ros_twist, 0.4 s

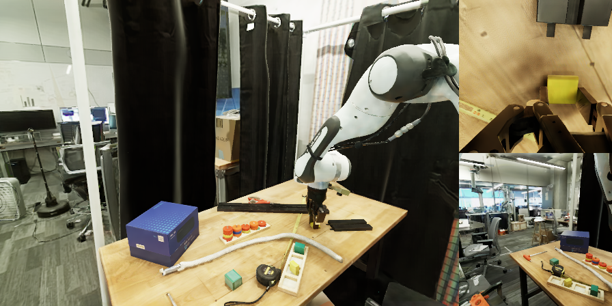R 494 -339 17, -1 1 -100, -76 65 2, 31. Camera 136 473 532, 70 -67 -24, -69 -72 -2

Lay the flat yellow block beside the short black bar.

twist: {linear: {x: 0.000, y: -0.002, z: 0.001}, angular: {x: 0.00, y: 0.00, z: 0.00}}
gripper: {position: 0.018}
